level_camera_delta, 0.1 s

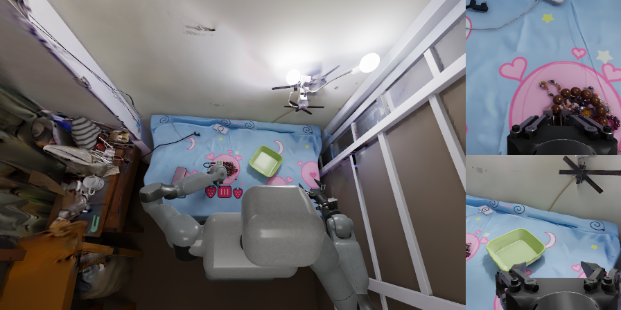R 401 1144 292, -20 59 79, 97 -2 25, 89. L -81 1375 452, 0 89 45, 100 0 1, 13. Camera 1412, 0 93 37, 100 0 0

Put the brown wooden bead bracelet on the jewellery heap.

L500510499500500500487
